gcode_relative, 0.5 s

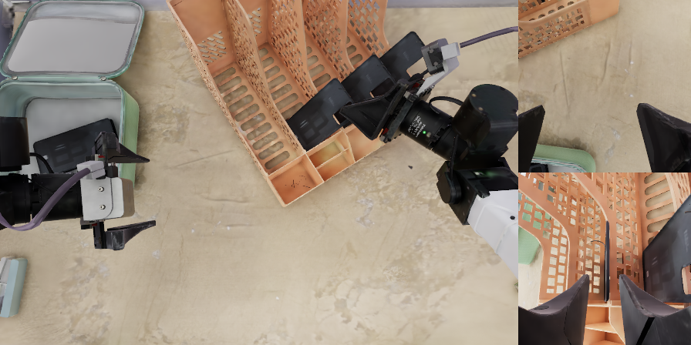R 488 -146 128, 64 71 -31, 40 -65 -65, 28. L 338 180 194, 11 -81 -58, -99 -12 -2, 88. Camera 299 1 713, 13 2 -99, -1 -100 -2

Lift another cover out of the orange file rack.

T1 G91 G1 X0.3 Y-0.3 Z-0.5 A0.0 B0.0 C-0.3 S28.3
T2 G91 G1 X-0.1 Y-0.3 Z0.2 A0.0 B0.0 C0.0 S88.4
